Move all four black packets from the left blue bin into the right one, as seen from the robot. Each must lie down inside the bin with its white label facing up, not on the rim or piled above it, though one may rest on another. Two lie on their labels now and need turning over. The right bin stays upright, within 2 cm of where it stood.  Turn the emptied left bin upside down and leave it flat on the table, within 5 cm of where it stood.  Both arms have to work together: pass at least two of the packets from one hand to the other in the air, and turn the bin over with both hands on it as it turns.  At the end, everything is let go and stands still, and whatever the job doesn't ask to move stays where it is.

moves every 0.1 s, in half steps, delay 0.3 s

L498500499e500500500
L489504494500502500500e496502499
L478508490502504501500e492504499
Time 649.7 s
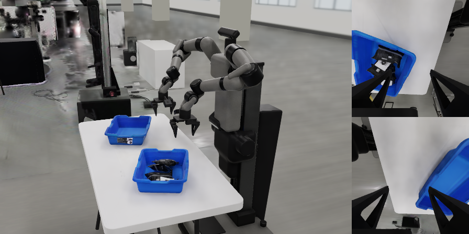C520 R481674744501600502405501469089e513586811 L509671655497600499594503533089e580585622

L465512485504508501500e487508500
L457512483506512502500e484510498
L450512480506514502500e479512499
L446514474504514501500e475512499
L441512475506516502500e472514501
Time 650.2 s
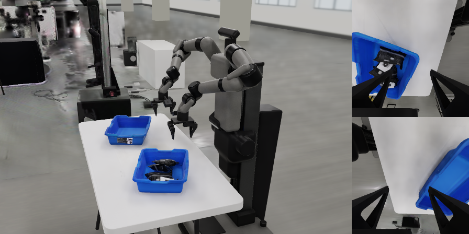C520 R481674744501600502405501469089e513586811 L505673654496600501596503528089e578586622

L438510471508518503500e470516502
L439508468506520500500e469516504
L443508465506522500500e466516505
L444504467506522500500e466518505
L450504461507522498500e466518507
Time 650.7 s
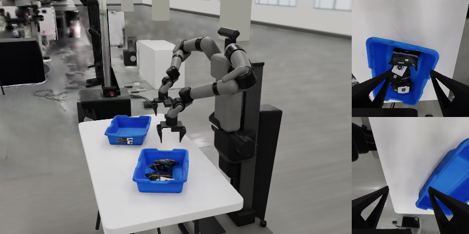C520 R481674744501600502405501469089e513586811 L491676646495600507599504513089e572589623

L456502463507522498500e463516508
L464502464507522498500e465516509
L470500466507522498500e465516509
L476498466508522496500e466516511
L486502467506522496500e466516511
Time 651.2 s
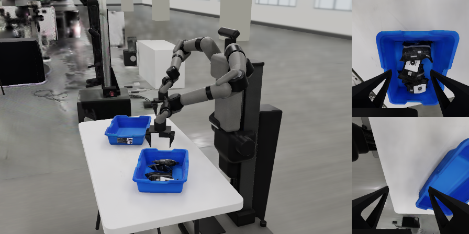C520 R481674744501600502405501469089e513586811 L479677637499599513600502492089e564593624

L489500471507520498500e468514512
L498504476508518496500e471512511
L502502477506516496500e473512511
L502502482505516498500e475510510
L505504485505514498500e477510511
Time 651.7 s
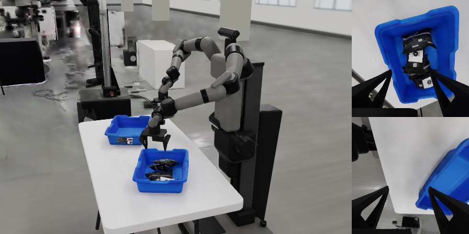C520 R481674744501600502405501469089e513586811 L476677627505598519596501473089e557596626

L507504488505512498500e480508510
L505502491505510498500e484508509
L504502495503506497500e487506506
L503502499e492504504
Le497502501
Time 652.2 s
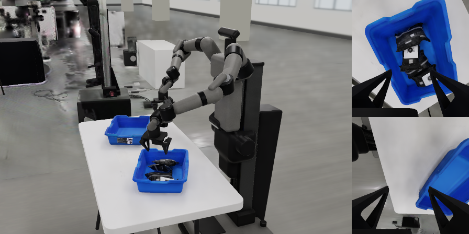C520 R481674744501600502405501469089e513586811 L477677623510597522592500460089e552597628

hold
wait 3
L499514502
L499526504
L501540509
L498544512504498501500
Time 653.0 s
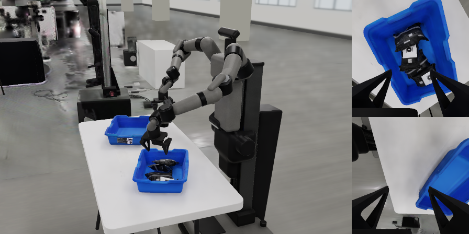C520 R481674744501600502405501469089e513586811 L478677622512597522591499458089e550599629

L498544512
L498544512
L498540512
L499536510
L499532508
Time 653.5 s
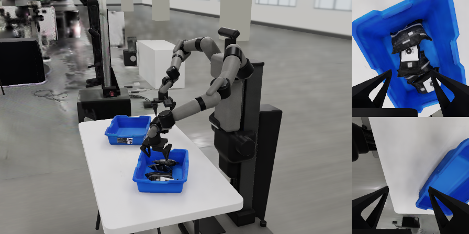C520 R481674744501600502405501469089e513586811 L478687623512597522591498459089e548603631

L500532506
L498530506
L499528508
L499526508
L499526508
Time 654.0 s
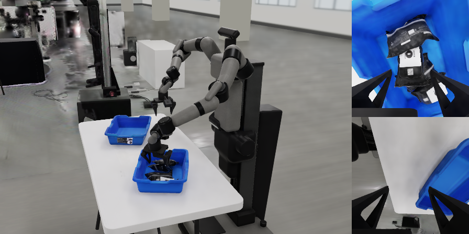C520 R481674744501600502405501469089e513586811 L478694624512597522591498459089e547607632

L498524506
L497522508
L498512506501498503494
L498506506501498503494
L497500501501500503489
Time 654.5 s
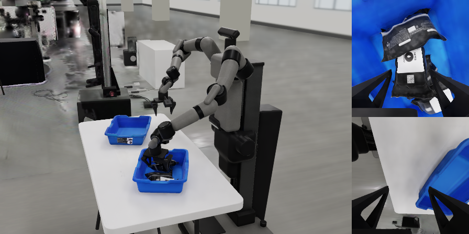C520 R481674744501600502405501469089e513586811 L479700625512597522591498459089e545610634

L499500497502498501489
L500502500502498501489
L501502498500498500489
L500502500500500500489
L497500501500500500489
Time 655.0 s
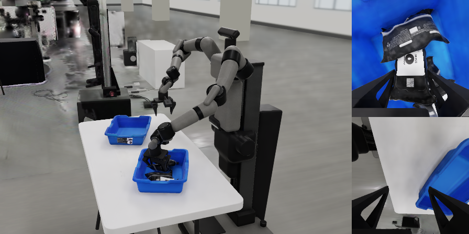C520 R481674744501600502405501469089e513586811 L478700626511597523591500459072e545611634

L502502501500500500489
L503502499500500500494
L499502502500500500494
L497498497500500500494
L496492488500500500505
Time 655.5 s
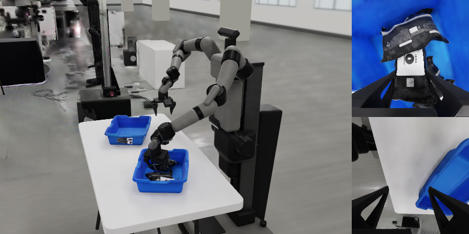C520 R481674744501600502405501469089e513586811 L478701626511597524591500459063e545611634

L494480476
L490468475
L496446482
L500428487
L502410488
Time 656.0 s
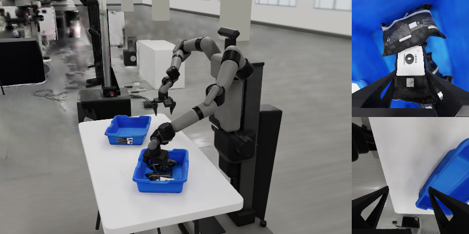C520 R481674744501600502405501469089e513586811 L478699622510597524592500460063e544610634

L511406481
L514426484
L511446487
L507472492
L505486493
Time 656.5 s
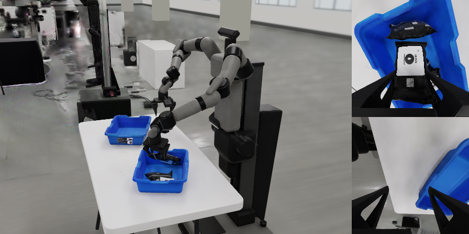C520 R481674744501600502405501469089e513586811 L479683623510596525591501458063e548601631

L502492494
L502492494
L500492494
L499492496
L499494496
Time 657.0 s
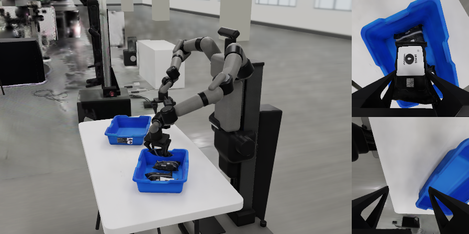C520 R481674744501600502405501469089e513586811 L480679622510596525591501459063e551597629

L501496496
L501500498
hold
hold
hold
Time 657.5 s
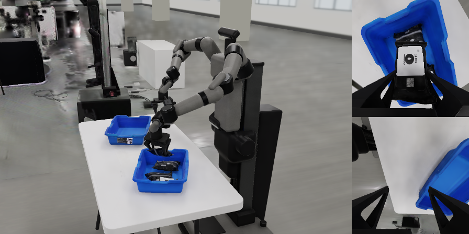C520 R481674744501600502405501469089e513586811 L480678621510597524591501459063e551596629

R493490485492500497500 L495492513504494499500
R487482472487498495500 L491482526508488501500
R478470454479498493500 L486472540511484500500
R477470451476500489500 L483466541513478500500
R476470453478498490500e493486491 L484468539512480502500
R481472453478498490500e490486488 L483468541512480502500
R472460443475498493500 L483466543515476501500
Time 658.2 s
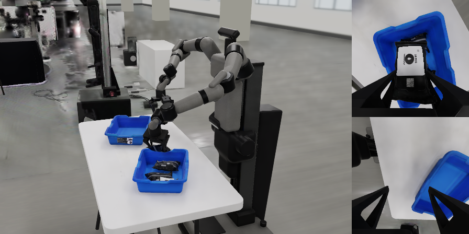C520 R477669737504600491405501467089e512586811 L478674628508595531595502468063e553594628

R465454438474498495500 L480466544514478503500
R472464443476498491500 L481466542514478503500
R479464441474496491500 L482466544515476501500
R482468445474496489500 L480468544512478502500
R481470446475498487500 L480466544512478502500
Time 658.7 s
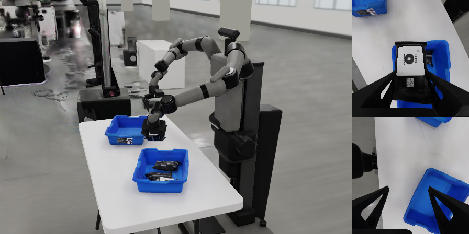C520 R471661724512595471406501466089e510585809 L474666639502590543599504487063e556589627

R478468443474498489500 L481466546514476503500
R480466444476496489500 L481468542514478503500
R480466442474496489500 L481468542514478503500
R479464441472496488500 L480466544515476501500
R482468445474496489500 L482468544513478500500
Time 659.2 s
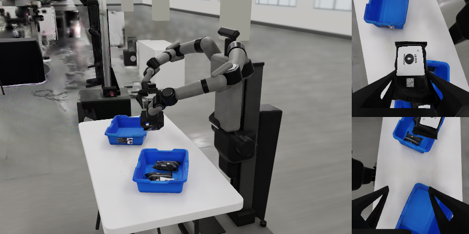C520 R464651710520585451407501464089e505590805 L469658652492584554600505508063e559585627

R480468442476496489500 L480466544512478502500
R479464439474496489500 L482466544514476503500
R482466445474496489500 L484470539512478502500
R488474455480496491500 L485476531508482501500
R488478462484498492500 L486480527508486501500
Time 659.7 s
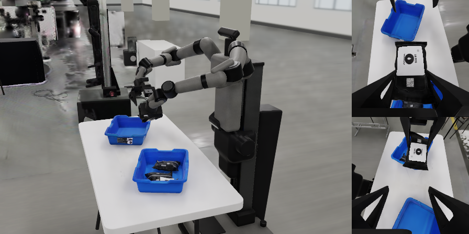C520 R457641694528568432408500462089e499597798 L464649665479575562595502530063e560582627

R494486476489498494500 L489482526506492500500
R501494490495498496500 L490484522
R504502499 L484478528
L479472539
L483476534
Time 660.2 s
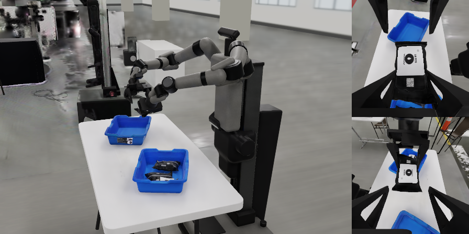C520 R454636687532559426408500460089e496602793 L462645670473572564592499540063e560581628

L484478526
L486482521
L487482523
L488482521
L489486517
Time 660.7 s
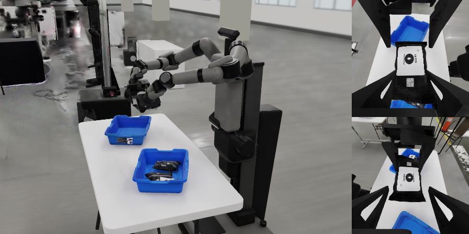C520 R454636687533558425408501460089e496602793 L460641676474572564592498540063e558580629

L490488516
L490486516
L491488514
L490488516
L491488514
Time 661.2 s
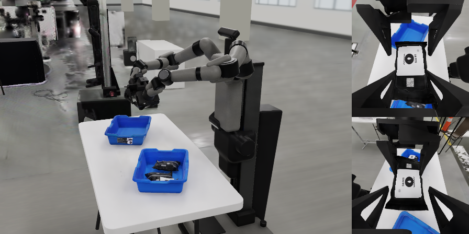C520 R454636687533558425408501460089e496602793 L459639679474572564592498540063e556579630

R500500500500500500494 L492490510
R500500500500500500494 L494492506
R500500500500500500489 L494496506
R500500500500500500489 L494496504
R500500500500500500489 L496496505
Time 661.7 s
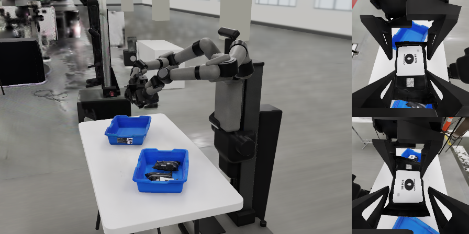C520 R454636687533558425408501460085e496602793 L458637681474572564592498540063e555579630

R498500499500500500489
R498500499500500500489
R498500499499500502489
R498500499499500502489
R500500500500500500494
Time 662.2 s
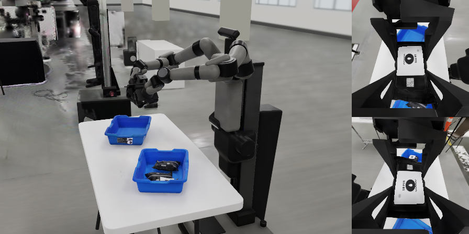C520 R454636687533558425408501460066e496602793 L457637681473572564592499540063e555579630

R501498498500500500494
R500500500500500500494
R500500500500500500505
hold
hold
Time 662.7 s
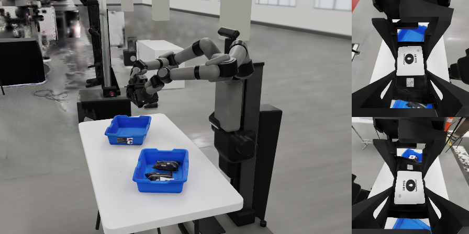C520 R454636687533558425409501460064e496602793 L457637681473572564591499540063e555579630

L501500503500500500528
L502500501500500500528
L501502498497500501518
L500504489
L500504489
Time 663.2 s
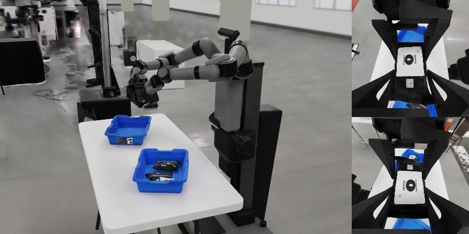C520 R454636687534558425409501460064e496602793 L457637682473572564592499540080e555579630

L499504491
L499502496
R497508508 L502494488
R493518514 L507484481
R480536531502506501500 L513494464498492495500
R468550548502510501500 L518508456497488490500
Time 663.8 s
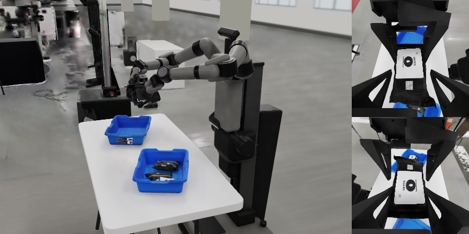C520 R455636687534557425409501459064e497603794 L457636682472572564592500540089e556578630

R470544547502510501500 L516512461499488491500
R467544545503512499500 L516524461497484490500
R463542544502512501500 L518540456496480488500
R459550549502514501500 L518546451494478487500
R471538539502512501500 L513530464497484490500
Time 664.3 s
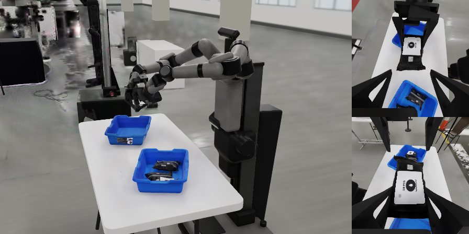C520 R450645695530557424407501464064e498605797 L459636673470575559588498548089e559576629

R472538537502510501500 L515536465498484489500
R466538541499512502500 L516544457496480488500
R460550552502516501500 L520554445495474485500
R476542538503510499500 L517540459498482489500
R473536535502510501500 L514536462498484489500
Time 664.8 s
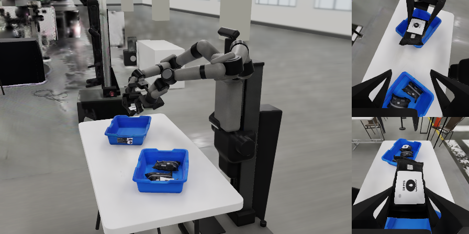C520 R443654703523557421404501472064e500608799 L461643666468579552581494559089e561576629

R466536541499512502500 L514540454496480488500
R461548550502514501500 L519550447495476485500
R476542536503510499500 L518540466498484489500
R479530529500508500500 L516542461496482488500
R475526527499510502500 L518548451495476485500
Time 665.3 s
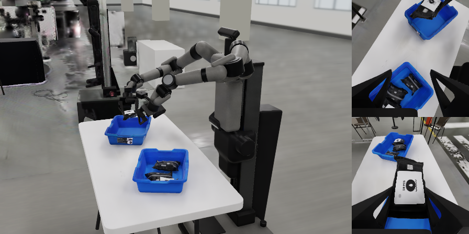C520 R433665715514558420401501484064e502612800 L464653654467585542567490573089e561578628

R471532534501512503500 L521554448495474485500
R482532527502510501500 L522554457497476486500
R485522518500508500500 L521556454495476483500
R488512510500506500500 L518552456495478483500
R484514515499510502500 L516548461495474483500
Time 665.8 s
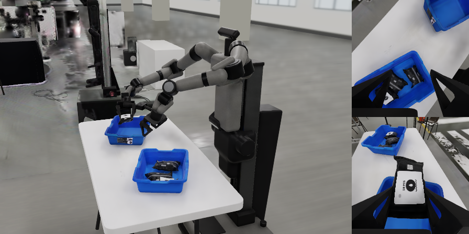C520 R429672721508559419400501491064e502615800 L467661643467589532552489584089e561581628

R482518519501512503500 L515546463495470483500
R483522524502512501500 L514544467493468483500
R483522524500510500500 L513540471493468483500
R483522524500512500500 L513538475494470481500
R484522520500512500500 L512538472494470481500
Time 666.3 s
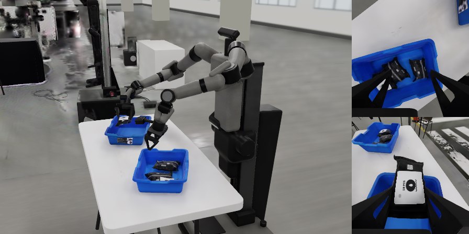C520 R425676725502559419400501498064e503617800 L472672630474595519529489595089e557586628

R484522520502510501500 L512540472494470481500
R482518521502510501500 L512538479495472483500
R489512513500508500500 L509528493500482489500
R492510510500506500500 L508522494499486491500
R492510510500506500500 L508520490497484490500
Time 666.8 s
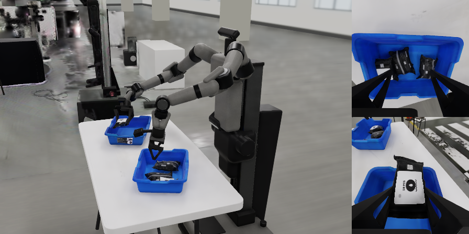C520 R421681730494559420400501507064e503619800 L474680621485599505500495600089e550592631

R490510511500506500500 L507520492499486491500
R492508510 L508520496501490492500
R493506508500504500500 L505516498500492494500
R494504506 L504514499500492494500
R494506506501504503500 L506514500500492494500
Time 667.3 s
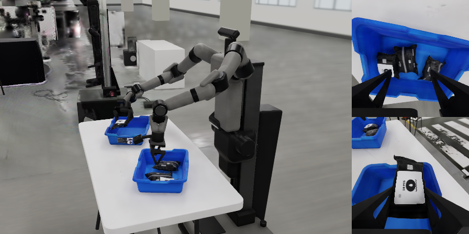C520 R419684732491559420401501512064e504620799 L476684616492600500486499599089e545596633

R495506507 L506514500500492494500
R497506508 L506514500502492494500e481496517
R495504507500502500500 L504512501501494496500e483494517
R496502505 L497504503
R499502504 L489496507
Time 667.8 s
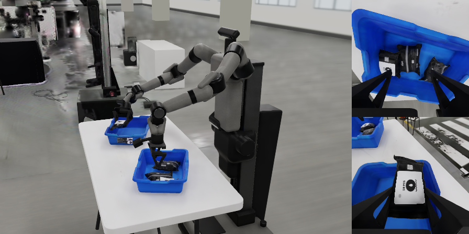C520 R419685733489559420401501514064e504621799 L477686614496600498479501598089e542597635

L496500505
L498502506
L497502503
hold
hold
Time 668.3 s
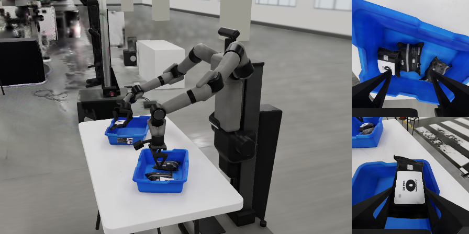C520 R418685734488559420401501515064e504621799 L478688615498600498477501597089e541596637

hold
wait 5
R499506502 L499512502499506508495
R499512504 L497526503498512516495
R500520506 L503538503498516518500
R501524504 L515546495496516518500
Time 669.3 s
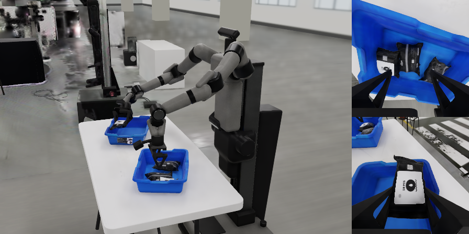C520 R418686734488559420401500515064e504622799 L475688615494600498479501598088e542597636

R501524504 L512542496498512512500
R501524503 L508536496500506506500
R503532499 L503534497
R503540497 L505534498
R506546494 L505532498
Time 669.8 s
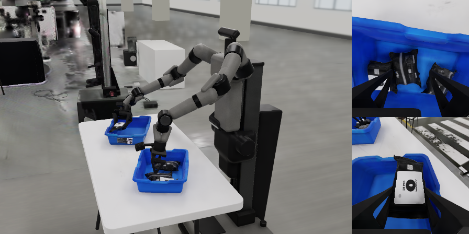C520 R417690736487559420401500516064e503624796 L474696617480598498491500600084e547599632

R506546494 L501530504
R505538493 L499528504
R505532493 L499526502
R503524492 L501526504
R502522494 L505526504
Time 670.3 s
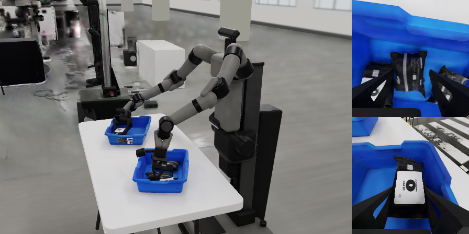C520 R417700737487559421401500516064e502629791 L475703615480598497492501600084e546603633

R502512494500498500514 L508520503501498498494
R506506496501498498514 L509514503501498498494
R505502498501498498509 L510510501501498498489
R505502498 L509508503501500498489e496496505
R505504498 L508508501501500498489e496496505
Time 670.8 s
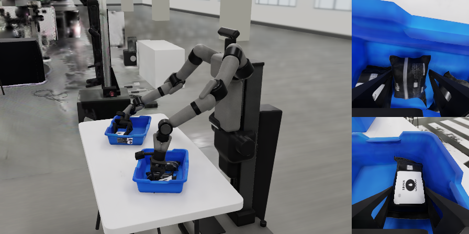C520 R416705736487558420401499516072e502632786 L473706616478598497491501600080e544605635

R505504498 L505502498499500497489
L504502499501500498489
L506504502501500498489
L504504501501500498494
L502502501500500500494
